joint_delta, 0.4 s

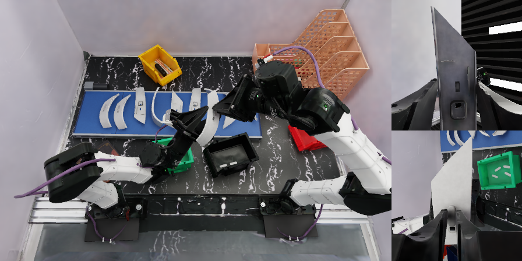R joints 52 68 95 -60 4 68, 174 -40 393, 57 61 -56, -3 -67 -75, 9. L joints -68 79 27 85 -24 -107, 170 -14 368, 67 -55 50, 1 68 74, 47. Camera -203 36 946, 49 -2 -87, -2 -100 1

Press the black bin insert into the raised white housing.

R502519491493486497491 L496505518498520503456
